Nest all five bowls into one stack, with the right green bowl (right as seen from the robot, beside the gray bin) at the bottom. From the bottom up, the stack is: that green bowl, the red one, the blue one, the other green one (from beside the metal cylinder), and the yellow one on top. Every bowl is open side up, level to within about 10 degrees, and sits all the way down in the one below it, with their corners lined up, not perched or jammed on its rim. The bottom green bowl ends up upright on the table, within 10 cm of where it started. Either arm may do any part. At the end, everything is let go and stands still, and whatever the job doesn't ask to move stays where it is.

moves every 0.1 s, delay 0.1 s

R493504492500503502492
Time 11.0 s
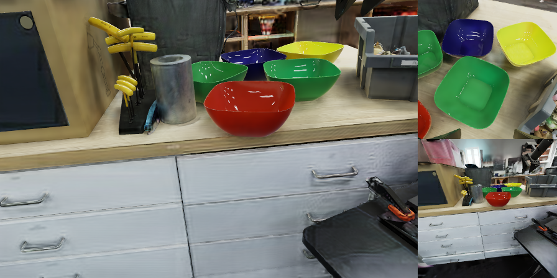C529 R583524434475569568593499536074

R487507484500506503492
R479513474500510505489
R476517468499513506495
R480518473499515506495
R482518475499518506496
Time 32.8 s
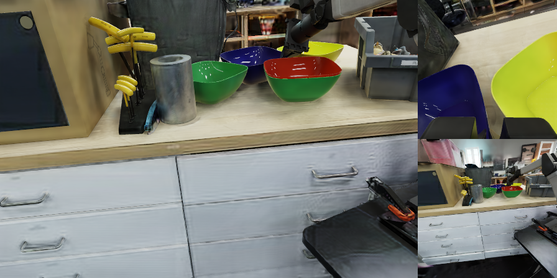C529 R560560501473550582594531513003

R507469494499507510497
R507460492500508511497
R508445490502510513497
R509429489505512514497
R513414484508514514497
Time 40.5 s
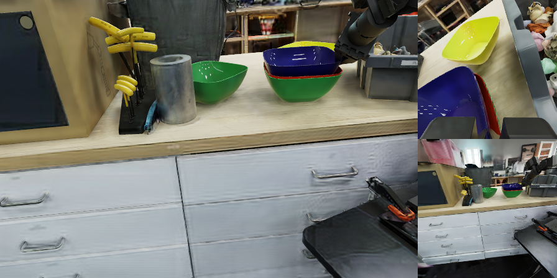C529 R583552445508551586584543467019

R501502498
R500502498
R499503498
R499503498
R501495492
R502487486
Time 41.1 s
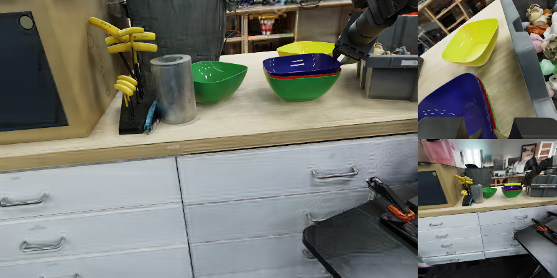C529 R584553445509551585584542466014

R503480482499497499500
R503472481500496500500
R495470489501490499500
R486473496501484498500
R474482506500478495509
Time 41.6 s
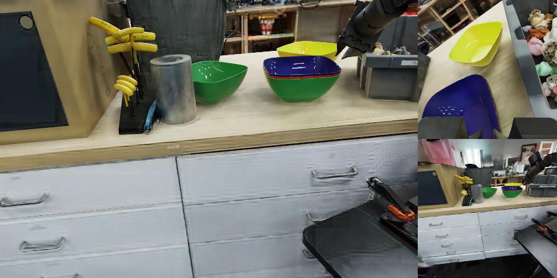C529 R582545441502549587586544473014

R466488512500474494509
R474493512499480495506
R472494515501480496508
R469491519502480496508
R470489520503482497505
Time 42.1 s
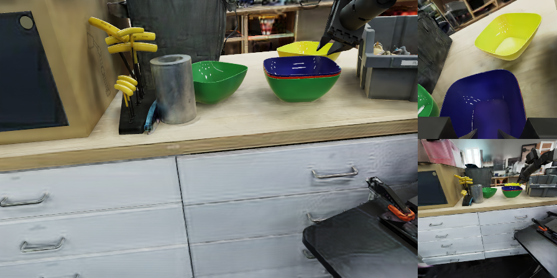C529 R571544445483551584592539494034

R467489523504481498508
R466490524504481498508
R467490524504482498506
R466491525504481498500
R466492525503481498500
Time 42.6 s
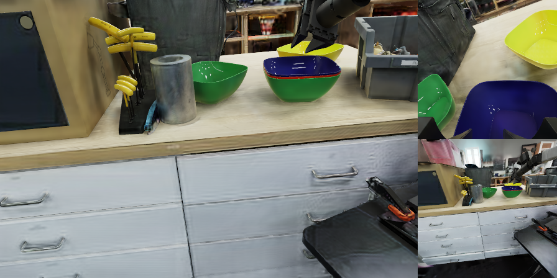C529 R557544454467550580592537515043

R467492524503482498500
R466494525503481498500
R466496524503480497500
R468497523503481497500
R468500521502481497500
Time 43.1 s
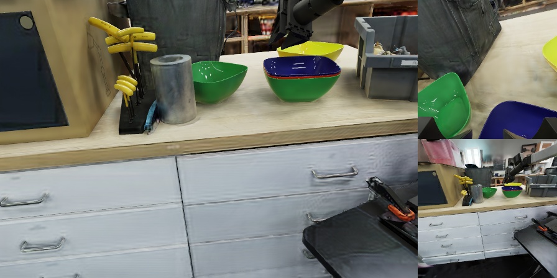C529 R545543464452548573587535534043

R468504520501480496500
R471505518501482496500
R471511517500480495500
R470515515499479494500
R474515512499481494500
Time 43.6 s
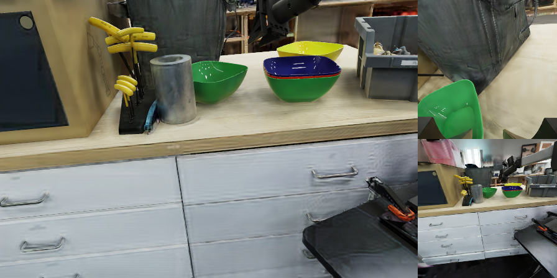C529 R530542475437545563577532555043

R474522509498482494500
R475528505497482494500
R479524502497485495500
R483529498497489496500
R487530495496493496500
